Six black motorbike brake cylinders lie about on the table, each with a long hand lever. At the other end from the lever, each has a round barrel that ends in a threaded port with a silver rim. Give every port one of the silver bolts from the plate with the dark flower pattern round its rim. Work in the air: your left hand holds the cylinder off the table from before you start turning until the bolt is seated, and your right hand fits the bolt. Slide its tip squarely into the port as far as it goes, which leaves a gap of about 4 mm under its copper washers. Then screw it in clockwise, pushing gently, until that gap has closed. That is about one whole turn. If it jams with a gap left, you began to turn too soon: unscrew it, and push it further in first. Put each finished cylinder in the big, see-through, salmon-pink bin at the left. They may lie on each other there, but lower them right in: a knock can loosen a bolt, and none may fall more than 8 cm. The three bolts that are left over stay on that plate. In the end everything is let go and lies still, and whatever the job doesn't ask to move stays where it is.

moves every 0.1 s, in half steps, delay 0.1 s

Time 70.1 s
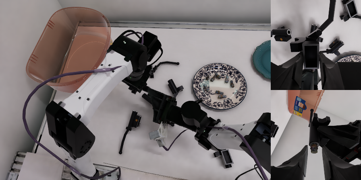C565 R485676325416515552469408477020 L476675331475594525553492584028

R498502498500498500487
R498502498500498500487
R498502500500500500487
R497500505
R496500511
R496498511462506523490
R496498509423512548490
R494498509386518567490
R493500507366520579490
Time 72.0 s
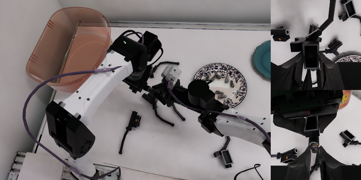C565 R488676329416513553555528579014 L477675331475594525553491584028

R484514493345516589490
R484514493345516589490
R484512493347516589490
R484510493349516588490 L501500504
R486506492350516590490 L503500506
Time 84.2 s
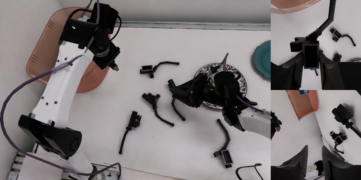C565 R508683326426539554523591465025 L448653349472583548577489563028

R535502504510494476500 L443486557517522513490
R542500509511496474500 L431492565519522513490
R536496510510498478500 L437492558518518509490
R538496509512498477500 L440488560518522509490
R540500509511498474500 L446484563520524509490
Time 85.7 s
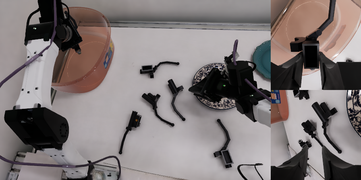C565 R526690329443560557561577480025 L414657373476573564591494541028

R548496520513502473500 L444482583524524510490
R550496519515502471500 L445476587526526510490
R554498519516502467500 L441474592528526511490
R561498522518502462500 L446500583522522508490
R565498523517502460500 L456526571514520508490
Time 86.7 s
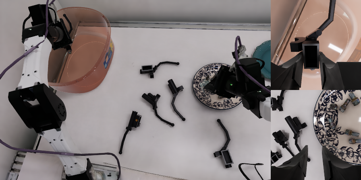C565 R544695334467569565586551490025 L397675388483576563596498528028

R552496515513502471500 L495554527500508500490
R552498515513504471500 L494566525498506498490
R556500516515504469500 L496580523493506497490
R549500513511504474500 L496570521495506497490
R553502515513504471500 L497574519493506497490
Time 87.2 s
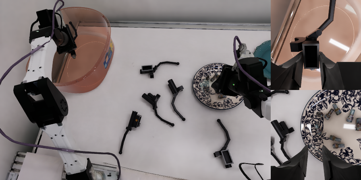C565 R551696336477569568593537494025 L397689389484582556596499528028

R557504514515504469500 L495572519493506497490
R562506515516504467500 L495570519493506497490
R551506511511504474500 L496550521498506498490
R553508513513504473500 L495540519500506498490
R553510513513504471500 L495526519502506498490
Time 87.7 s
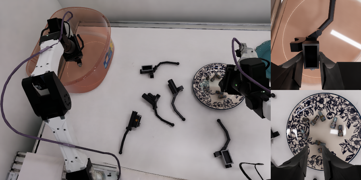C565 R558696338487568572597522497025 L398704388486587547596500528028

R557514512513504469500 L496522523504506497490
R548512510510504476500 L496518521504506497490
R542516509509506480500 L495518515502506498490
R536522508507506482500 L496512513
R533528504505506485500 L495506515504506499490
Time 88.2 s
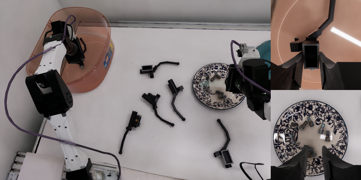C565 R563697340494565576599511499025 L398709389487589544596500527028

R531532503503506485500 L495504515504504499490
R531530503504506487500 L495506515504504499490
R531526503504506489500 L494508513
R531526503504506489500 L496508511502504498490
R527522501504506491500 L496504513504504497490
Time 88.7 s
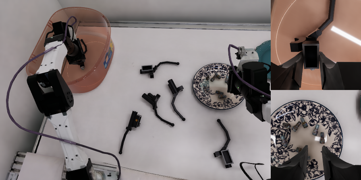C565 R566700341498563578600504499025 L398712389487589543596500527028

R520518500503506493500 L496500513504504499490
R518514499501506496500 L496498511504504499490
R516512499501506496500 L496498509504506499490
R516512497500506498500 L496498509504506499490
R516514497500506498500 L496498509504504499490
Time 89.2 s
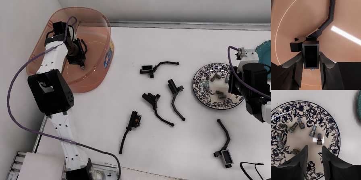C565 R567701342500562579600501499025 L397712389488589543596500527028

R513514496498506498500 L496498509504504499490
R509510496 L498498511
R504504499 L499498508
L499498508
L501498506
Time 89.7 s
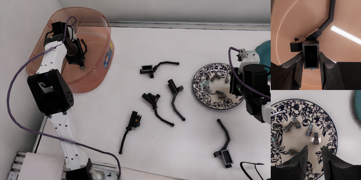C565 R569703341502562578600500497025 L397712390489589543597500525028

L501498506
L499498506
L499498504
hold
hold
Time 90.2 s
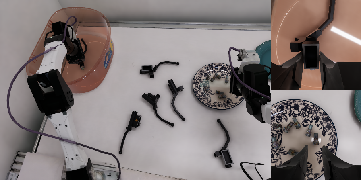C565 R569703341503562578600500497025 L397712390489589545597500525028

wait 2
R498500500500500500509 L500500500500500500524
R498500500500500500509 L500500500500500500524
R500500500500500500508 L500500500500500500523
L501502496
L503504491
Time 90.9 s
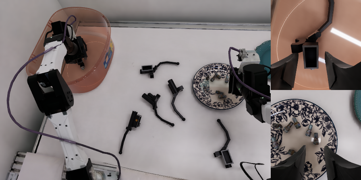C565 R569703341503562578600500497034 L397711391488588546597499525051

L501504492
L503504491
R501512504 L503480485
R502526510 L506456477
R502534512500502500500 L506426475502500500500
R504536511 L506396477508500501500
R504522511 L505394483511500502500
R504514511506502501500 L503390485517500503500
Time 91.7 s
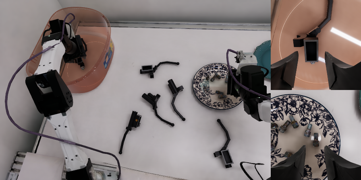C565 R569709342503564577600500496034 L397702391488586549597499525051

R504510511506502501500 L505404483517500503500
R502514510 L505410483517500503500
R501510506 L502430489515500503500
R503510504 L500418500521500504500
R503508504 L500412502525500506500
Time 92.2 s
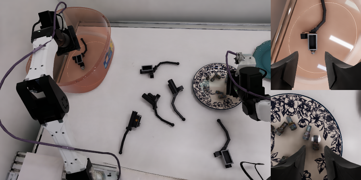C565 R569712343503563578600500496034 L397687390486581557597499525051

R503512504 L500402502527500505500
R502512502 L500410502525500506500
R502508502 L502402502527500505500
L508402497530500507500
R503496504 L511408494527500505500
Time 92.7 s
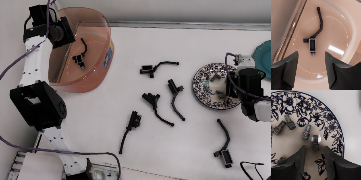C565 R569714343503563578600500496034 L397672391484571568597498525051

R502498502 L532422476521500504500
L552434464517502503500
L558458459511502502500
L568476451504500499500
L568488449502498498500
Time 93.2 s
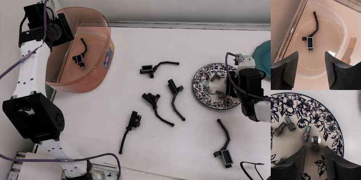C565 R570714344503562578600500496034 L404662385486565574598497522051

L570504439495496497500
L554504448498496498500
L553502446498494498500
L556506441496494499500
L565510431493494497500
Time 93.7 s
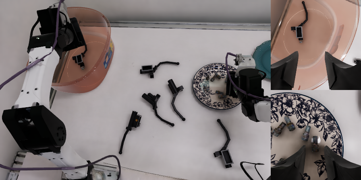C565 R570714344503562578600500495034 L415663376487568572598496521051

L554506441494494499500
L556508437491494497500
L555514431489494498500
L557524421486492499500
L548524428486492499500
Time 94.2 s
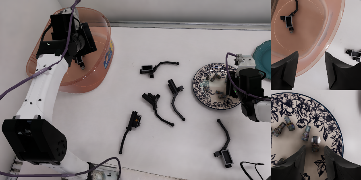C565 R570714344503562578600500495034 L428663367490570571598495519051

L550520430488494500500
L552522428488492500500
L556528417486492501500
L544524427486492501500
L546522427488492500500
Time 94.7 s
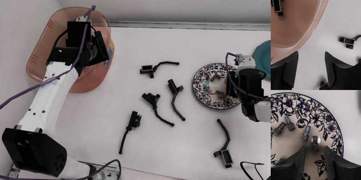C565 R570714344503562578600500495034 L441664356492574567598494518051

L546524427486492501500
L548528418484490501500
L538526428486492502500
L541528425486492502500
L539528424486492502500
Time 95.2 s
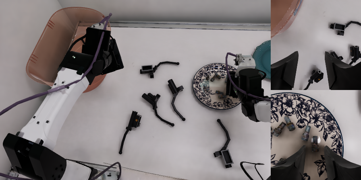C565 R570714344503562578600500495034 L453665347496577564598492516051

L544530419484490503500
L534528429487490504500
L536530428485492505500
L535534427485490505500
L539536422482490503500
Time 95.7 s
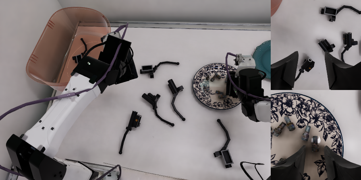C565 R570714344503562578600500495034 L464667337498581559598491516051

L528536432485490505500
L532540431483492505500
L533544433481492507500
L540550428479492508500
L532548439481492509500
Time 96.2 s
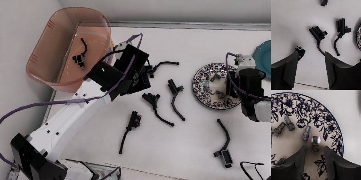C565 R570714344503562578600500495034 L476670326501585553598489517051

L536544439483494507500
L536538441485492505500
L545536435483492505500
L537534445485494505500
L542532442485496505500
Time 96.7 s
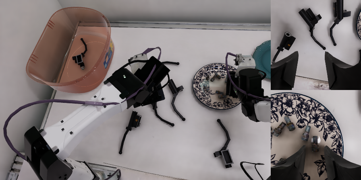C565 R570714344503562578600500495034 L486676315501589545598491516051

L546528441484494501500
L553528435484494501500
L545524443484496501500
L546526439484496501500
L546526439482496501500
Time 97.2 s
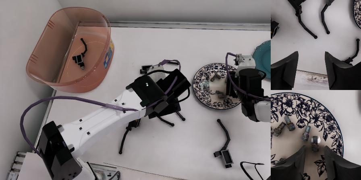C565 R570714344504562578600500495034 L498680306504592539598489516051

L553528435482496501500
L543528444484496503500
L544530437485496505500
L544528437482496503500
L549528436482496503500
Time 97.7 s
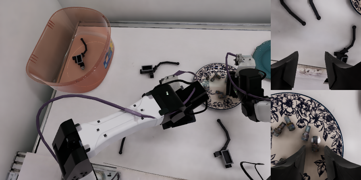C565 R570714344504562578600500495034 L509684297507595532598488516051

L538526442485496505500
L531524446485496505500
L526520451487496506500
L522518455489498506500
L517520460489498506500
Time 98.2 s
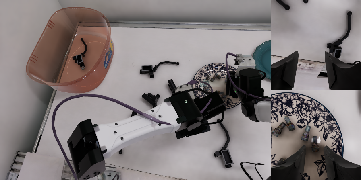C565 R570714344504562578600500495034 L518687289509596525598486516051

L508518464491498508500
L504516469491496508500
L503512473493498507500
L502512475493498507500
L500514476494498509500
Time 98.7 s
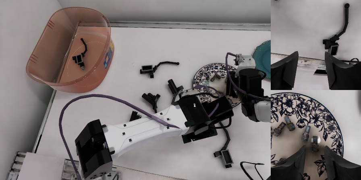C565 R570714344504562578600500495034 L523689286511597522597486517051

L499514474494498509500
L496514476496498509500
L490512477496498509500
L487510484496498509500
L485510486496498511500
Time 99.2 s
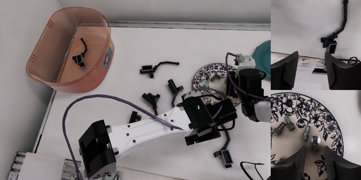C565 R570714344504562578600500495034 L525690284511597520597485517051

L485510486498500511500
L485510486498500511500
L484510489498500511500
L487508494499498508500
L491504496
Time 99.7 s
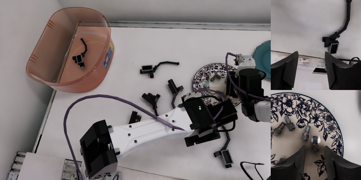C565 R570714344504562578600500495034 L524691283508598519598489518051

hold
hold
L501498506
L501498506
L501498506
hold
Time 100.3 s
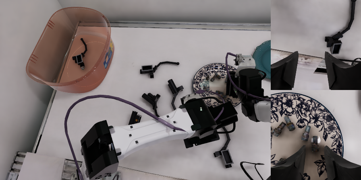C565 R570714344504562578600500495034 L523691282506598519598490519051

hold
hold
hold
R500500500500500500465
R500500500500500500465
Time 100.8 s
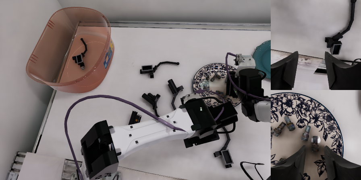C565 R570714344504562578600500495024 L523691282506598519598490519051

R500500500500500500476
R500500500500500500486
R500500500500500500486
R500500500500500500486
R500472500
R502446500
R510418490503496495490
R520394488508494490490
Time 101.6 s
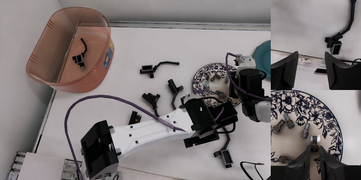C565 R570712341504564576600500495015 L523691282506598519598490519051

R516404499511492492490
R524416487512486486490
R530430474509482480490
R535432467510478476490
R539428458511476474490 L525504481
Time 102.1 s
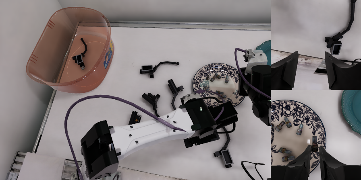C565 R577696338506558581600492497015 L523691282506598519598490519051

R538432454511474472490 L549510467
R538438450509472472490 L571516453
R522456464504476479490 L551522458
R522456464506474477490 L544528462497496505500
R523456461506472475490 L542526464499492506500
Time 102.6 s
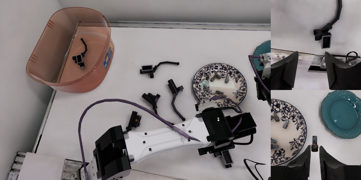C565 R585685331508551585598479504015 L534692275510598520598487515051

R534450451507470472490 L558524463499492504500
R537436449511470472490 L558538461499492504500
R532436452511468470490 L546552461499494506500
R524446453507466472490 L531556470499494508500
R508468466502470479490 L520542484499494508500
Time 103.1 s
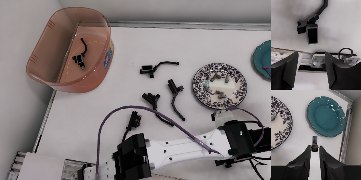C565 R596673322507544590592462511015 L547698266510598519598487515051

R503472473501470482490 L508524499501492506500
R498470480503472483490 L497512505501492504500
R501462482505474485490 L491506504501494504500
R501452486510478486490 L492506503501496504500
R496450491510478488490 L492506503
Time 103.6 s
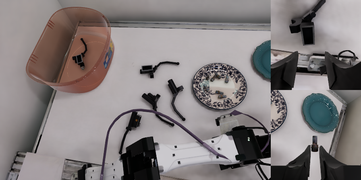C565 R601671316504545589587455519015 L549700266509598519598488516051

R493450497510480488490 L492506503
R494452499510482490490 L492506503
R494454499510482490490 L494506503
R496454499510484490490 L496506503
R496452499512484490490 L496506503
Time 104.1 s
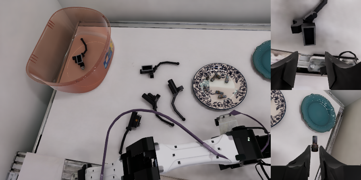C565 R603669314502544590585452522015 L548701266508598520598489517051

R492454503511486492490 L496504503
R489458506511486494490 L498504500
R487462508509488494490 L498504500
R487464508509488496490 L498504500
R489466508509490496490 L498504500
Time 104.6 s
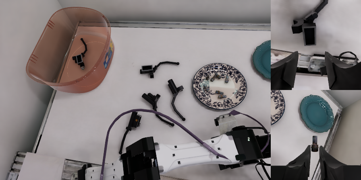C565 R603667313500543590583450523015 L548701266508598520598489517051

R489464508509490496490 L498504500
R491468508508492497490 L498504500
R495478505506494497490 L498504500
R496492501 L498504500
L498504500
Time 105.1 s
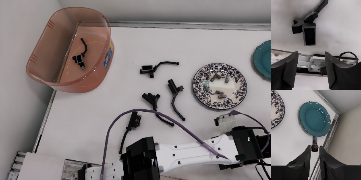C565 R601662314497539592581448525015 L548701266508598520598489517051

R500504498
R502506498
R502506500
R502504500
R502504500
R502504500
R502504500
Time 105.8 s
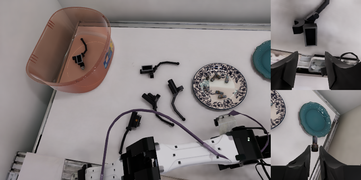C565 R601662314497539592581448525015 L548701266507598520598490517051

R502504500
R502504500
R502504500
R502504500
R500504500
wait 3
L501514504
L499530506502498500500
L501540508
L508536509
L516518507503498491500
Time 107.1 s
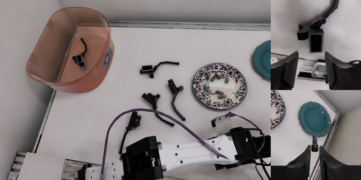C565 R602662314497539592581448525015 L545707266503598519598493518051

L518514507503500491500
L516514507503500493500
L517512505503500493500
L515514505
L511520506
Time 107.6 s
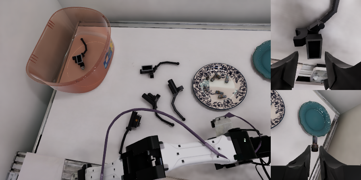C565 R602663314497539592581447525015 L547710267506598520598491518051

L509524504
L509522504
L509514504
L509508504
L507504503
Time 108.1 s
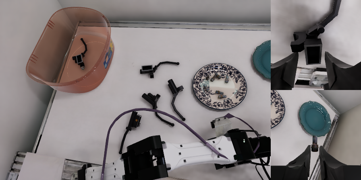C565 R602663314497540592581448525015 L547713267506598520598491518051

L507502503
L505502503
L505502503
L504502501
hold
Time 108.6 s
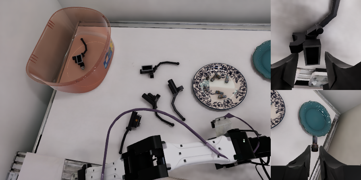C565 R602663314497540592582448525015 L548713268506598521598490518051

hold
hold
hold
L500500500500500500460
L500500500498500500460
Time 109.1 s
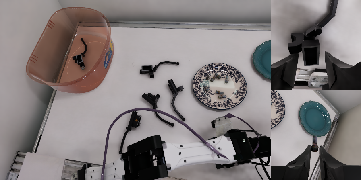C565 R602663314497540592582448525015 L548713268507598521598489518041

L500500500500500500460
L500500500500500500472
L500500498498500500472
L500500498498500500471
L497472494
L495442493
L480420502500496498490
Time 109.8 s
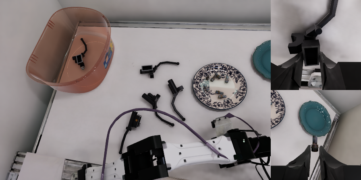C565 R602663314497540592582448525015 L548713268506598521598490518029

L470398514499490494490
L455398533500484488490
L442394549501478484490
L435398558501474482490
L467418543500480480490
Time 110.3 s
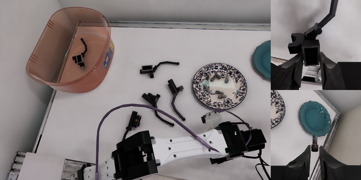C565 R602663314497540592582448525015 L536704274501598520596494526029

R472502501503496493490 L475432541502480477490
R443504502507490484490 L473442540502480477490
R419504502510486478490 L456442547500478478490
R435492502513490479490 L467436545502480477490
R446486504514496477490 L472428550503480473490
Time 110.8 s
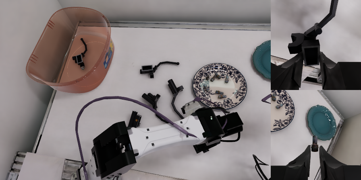C565 R589666314489539592575443533015 L525700283501598521592491538029

R450488507516498477490 L472430546503480473490
R436494505516496475490 L460436548502478475490
R450490505515498479490 L467440541500480478490
R456484506516502477490 L468440546502480477490
R455482508520502476490 L465442545502480477490
